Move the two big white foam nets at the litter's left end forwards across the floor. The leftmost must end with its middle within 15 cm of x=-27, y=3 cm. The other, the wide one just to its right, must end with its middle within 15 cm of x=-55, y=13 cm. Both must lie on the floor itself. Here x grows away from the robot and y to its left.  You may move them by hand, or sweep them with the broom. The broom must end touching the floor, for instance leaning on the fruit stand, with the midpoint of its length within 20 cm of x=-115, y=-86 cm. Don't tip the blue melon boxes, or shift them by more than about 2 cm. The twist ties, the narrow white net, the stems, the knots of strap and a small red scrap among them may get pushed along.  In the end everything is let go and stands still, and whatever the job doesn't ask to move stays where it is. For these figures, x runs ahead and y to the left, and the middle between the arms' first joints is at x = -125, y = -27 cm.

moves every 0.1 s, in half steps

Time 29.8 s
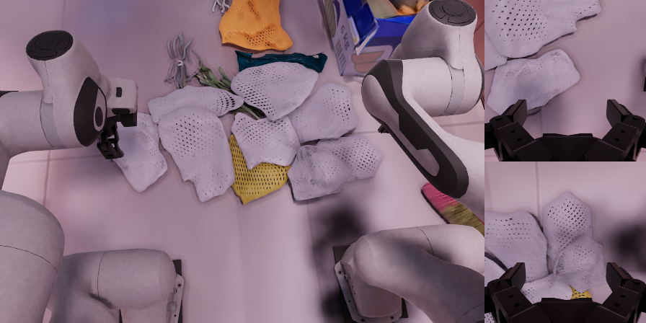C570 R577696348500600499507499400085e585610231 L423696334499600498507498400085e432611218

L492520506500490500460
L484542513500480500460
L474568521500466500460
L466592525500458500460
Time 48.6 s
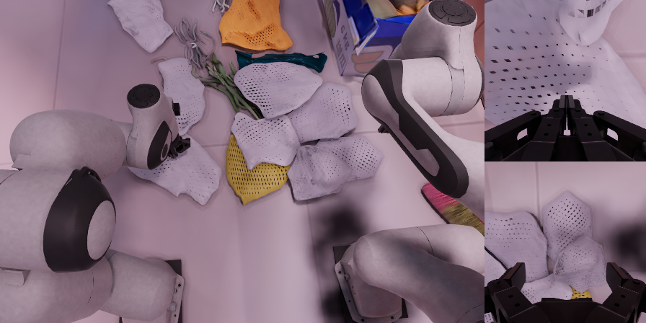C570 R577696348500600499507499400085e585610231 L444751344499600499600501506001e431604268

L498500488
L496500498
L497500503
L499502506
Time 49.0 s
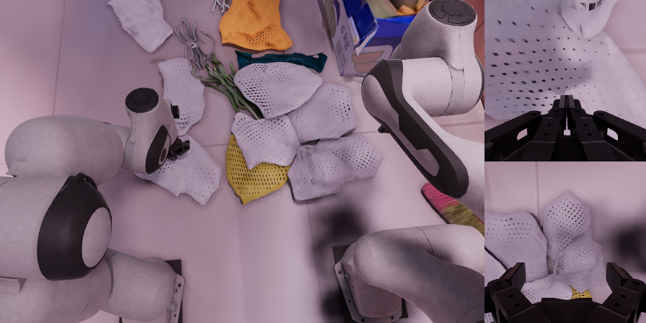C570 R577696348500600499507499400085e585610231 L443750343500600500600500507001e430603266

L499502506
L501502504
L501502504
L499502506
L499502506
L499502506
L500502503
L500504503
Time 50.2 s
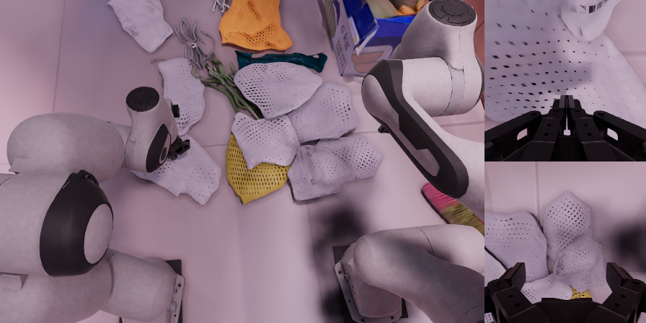C570 R577696348500600499507499400085e585610231 L443751344499600500600501507001e431603268

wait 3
L501520502
L499544506
L499560506
L501570507
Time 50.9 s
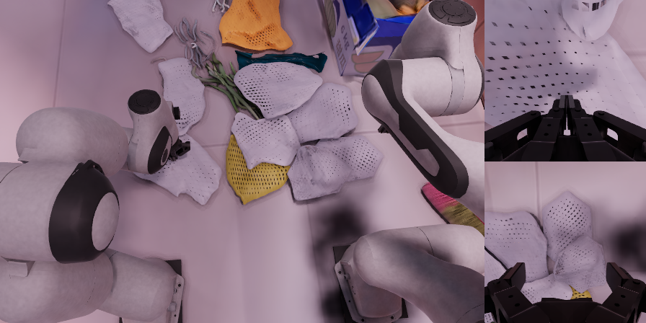C570 R577696348500600499507499400085e585610231 L443755344499600500600501507001e432604272

L502572506
L505572506
L485558507
L465546508
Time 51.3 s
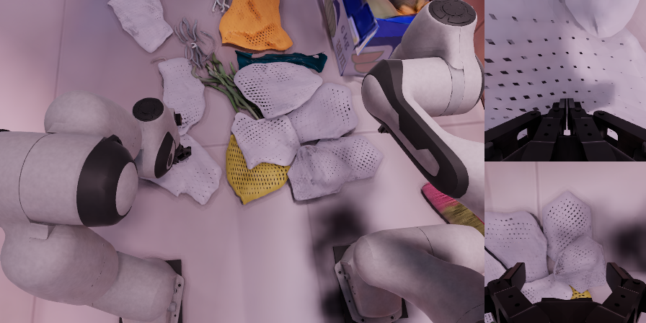C570 R577696348500600499507499400085e585610231 L442764344499600499600501507001e435607282

L436528510
L412516509
L400516504
L392518500
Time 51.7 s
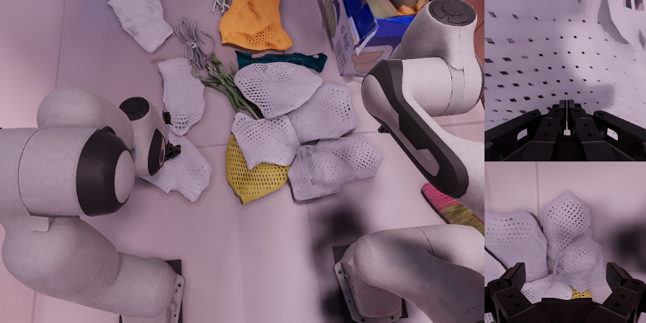C570 R577696348500600499507499400085e585610231 L433764346499600500600500506001e433608284

L391518499
L402518500
L402518510
L404518521
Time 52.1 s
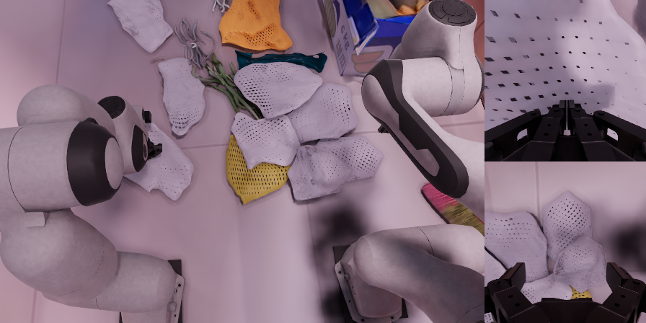C570 R577696348500600499507499400085e585610231 L419764348499600501600501506001e429609286

L412518525
L416518540502498499499
L424518552503498500499
L433520554506498501499
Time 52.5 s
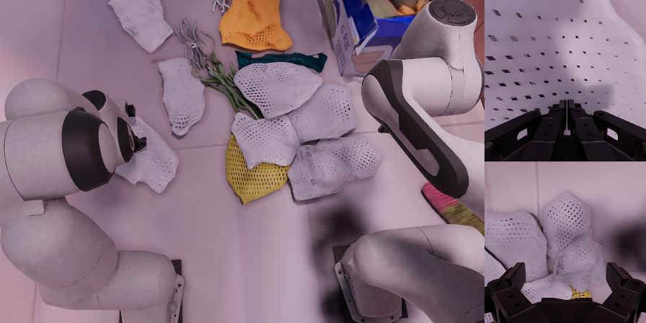C570 R577696348500600499507499400085e585610231 L407764354498600504600501507001e426610289

L445520568506498501499
L453520579507500502499
L461520578507500502499
L464520586508500501499
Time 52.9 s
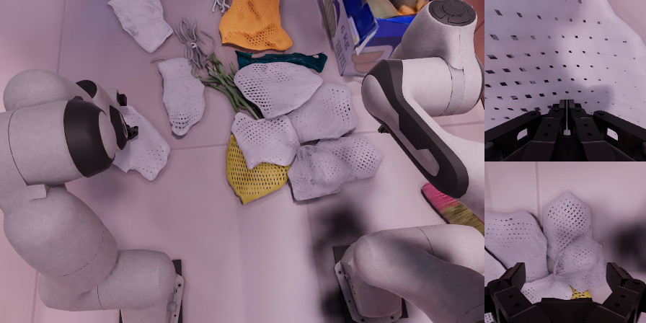C570 R577696348500600499507499400085e585610231 L401764364497600508600503507001e425613295

L464520591508498501499
L466522585508498501499
L464522589508498501499
L465522593510500500499
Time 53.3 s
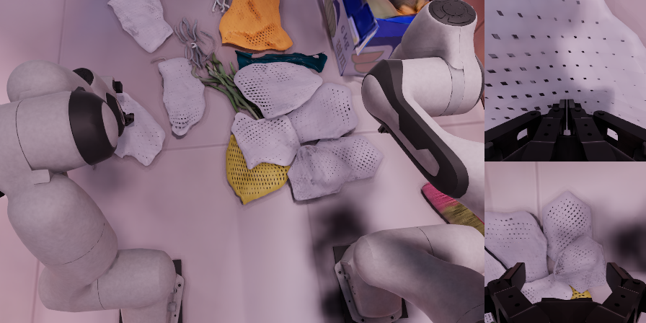C570 R577696348500600499507499400085e585610231 L396764376495599512600504507001e423617300

L465522587510500500499
L464522591510498500499
L463524594510498500499
L467524589508498501499
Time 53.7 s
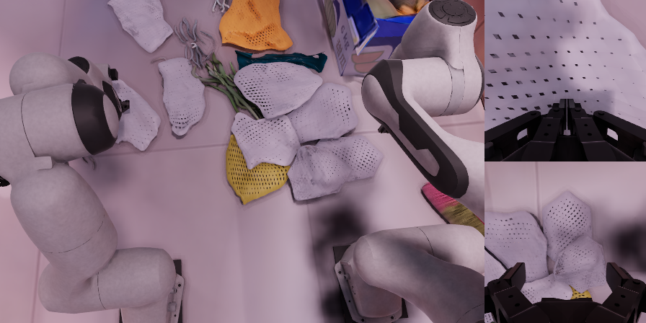C570 R577696348500600499507499400085e585610231 L391764389494598517600505507001e422621305

L466524592510498500499
L466524595510498500499
L467524589510498500499
L465526593510500500499
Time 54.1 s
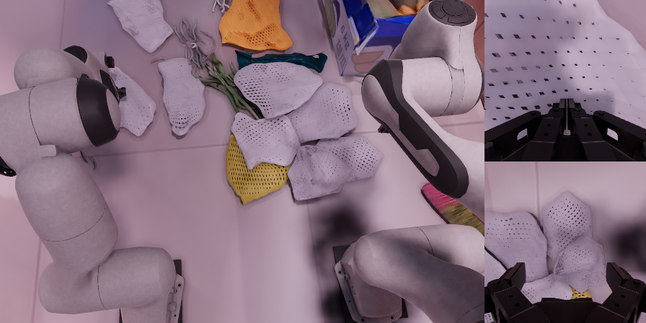C570 R577696348500600499507499400085e585610231 L387764401492597522600507507001e420626311

L464526596510500500499
L472526577507498499499
L475526567
L478526559
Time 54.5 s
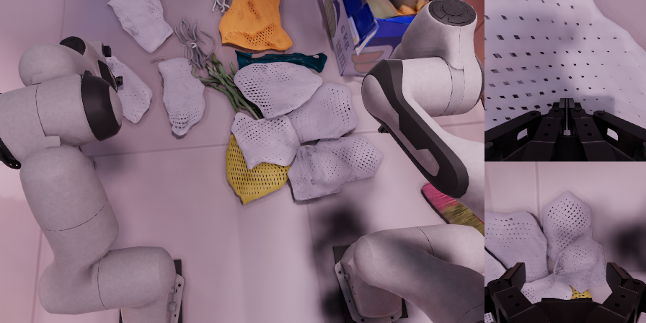C570 R577696348500600499507499400085e585610231 L383764412490596526599508507001e419631315

L483512545
L485498535
L490460516
L494424499
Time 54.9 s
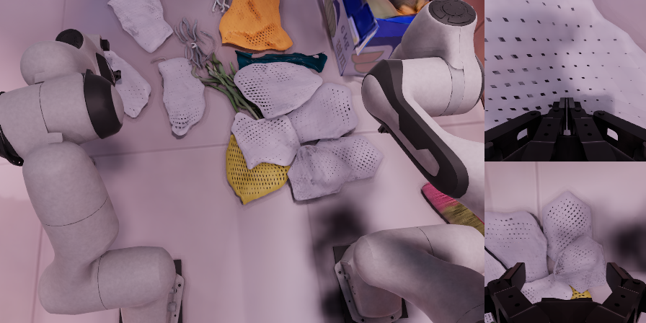C570 R577696348500600499507499400085e585610231 L381762416490596526599508507001e419632316

L499384480499498496540
L505352465499498496540
L510330446499498496540
L513370443499500496540
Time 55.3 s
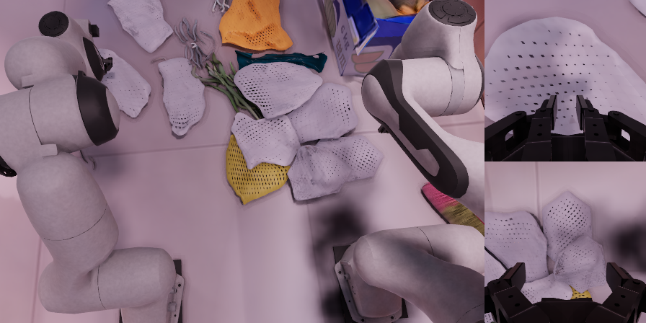C570 R577696348500600499507499400085e585610231 L380745416491596527599508507027e420624309

L514372432499500496540
L514384429497498497540
L512384429496498498540
L513412443497498497536
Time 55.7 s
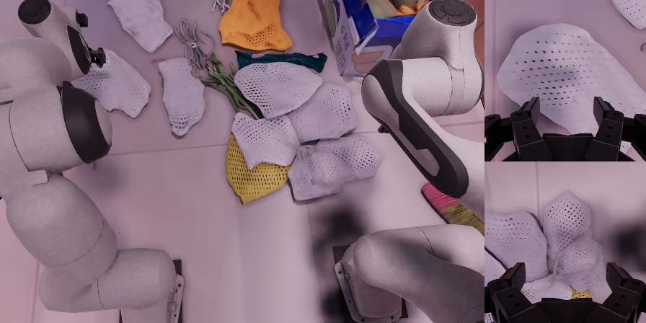C570 R577696348500600499507499400085e585610231 L380729410491596527599507507063e422616298

L515442455497498497527
L515474465497498497518
L513494471497498497509
L512498477
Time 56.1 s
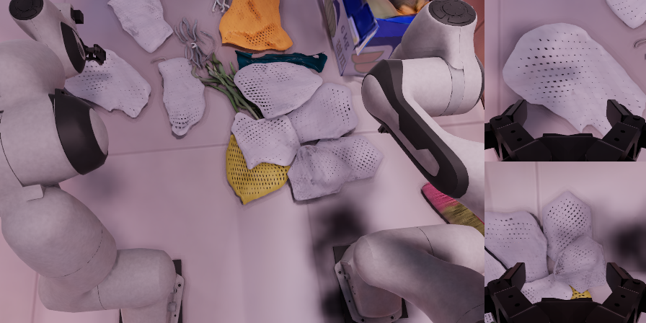C570 R577696348500600499507499400085e585610231 L380724407492596527600507507085e422613293

L510496481
L509490485
L504488489
L501490492
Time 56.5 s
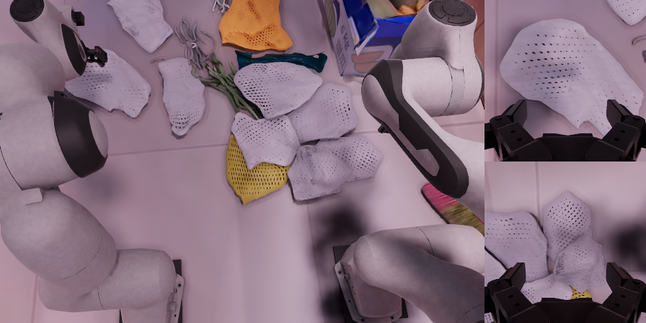C570 R577696348500600499507499400085e585610231 L381724406492596526600506508085e422612292

L499494496
hold
hold
L500504503
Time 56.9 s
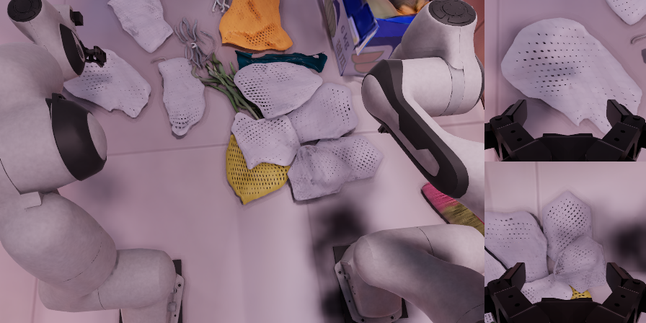C570 R577696348500600499507499400085e585610231 L381723405492596526600506508085e423611290

L500504503
L500504503
L498504504
L498504504
L498504504
L498502504
L498502504
L498502504
L498502504
L498500504
L499500506
L499498506
L499498506
L498498504
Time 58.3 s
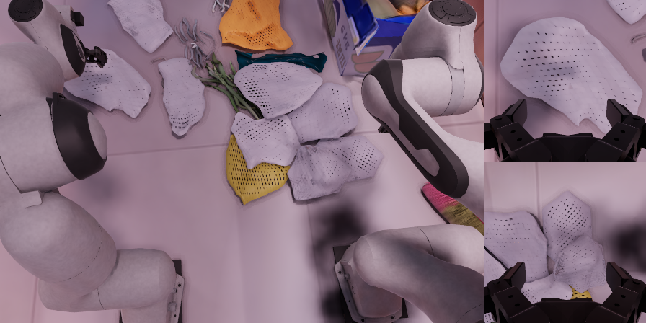C570 R577696348500600499507499400085e585610231 L381723405492596526600506508085e422611291

hold
hold
hold
hold
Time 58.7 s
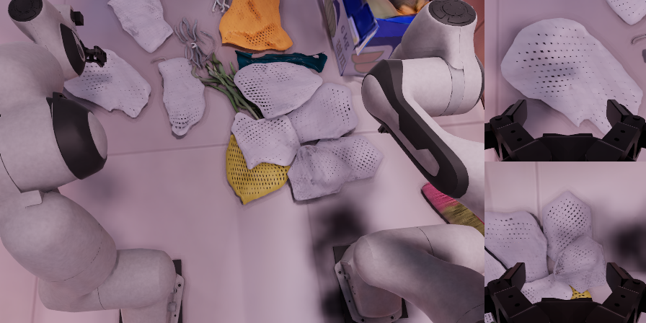C570 R577696348500600499507499400085e585610231 L381723405492596526600506508085e422612291

hold
hold
hold
hold
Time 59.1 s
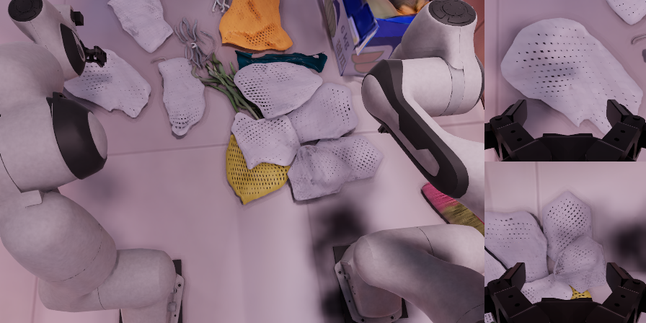C570 R577696348500600499507499400085e585610231 L381723405492596526600506508085e422612291

hold
hold
hold
hold
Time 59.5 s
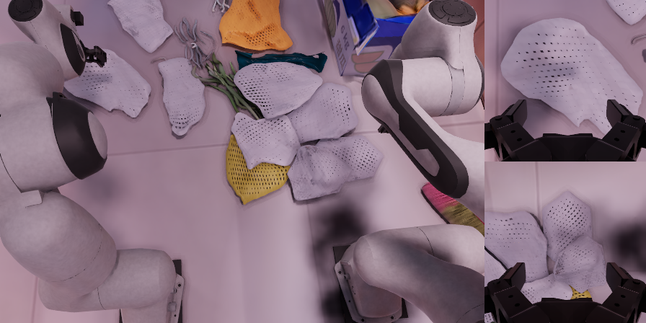C570 R577696348500600499507499400085e585610231 L381723405492596526600506508085e422612291

done
